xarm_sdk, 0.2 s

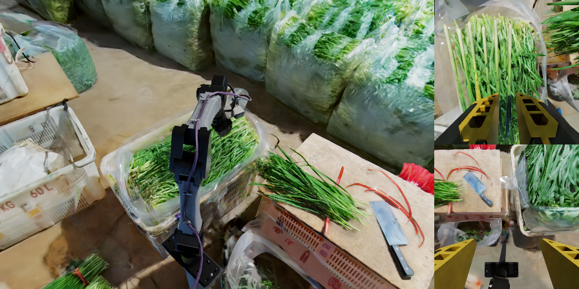R 277 -340 326, 47 -1 -88, 0 -100 0, 93. L 377 504 200, 36 11 -92, -22 -95 -20, 21. Camera -205 -4 929, 51 46 -73, 67 -74 0
right.set_servo_cartesian([277.2, -340.4, 325.6, 179.7, -28.3, -0.1])
right.set_gripper_position(850)
left.set_servo_cartesian([377.5, 503.9, 199.8, -167.6, -18.8, -17.3])
left.set_gripper_position(192)

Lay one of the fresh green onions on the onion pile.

left.set_servo_cartesian([381.5, 507.0, 203.0, -167.2, -19.7, -17.8])
left.set_gripper_position(194)
